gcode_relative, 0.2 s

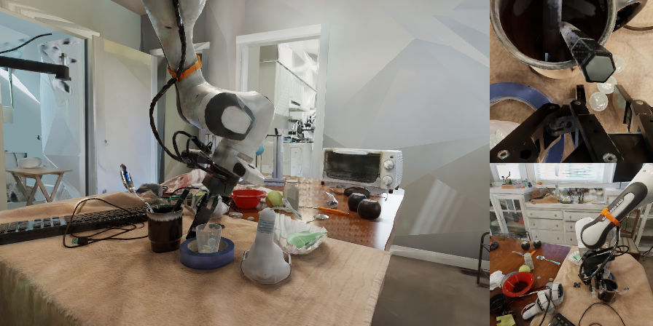R 497 135 20, -36 26 -90, 61 79 -1, 30. Camera 176 -395 244, 67 74 -9, 75 -67 3

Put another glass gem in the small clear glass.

G91 G1 X0.5 Y0.2 Z-0.1 A0.0 B0.0 C0.0 S29.6
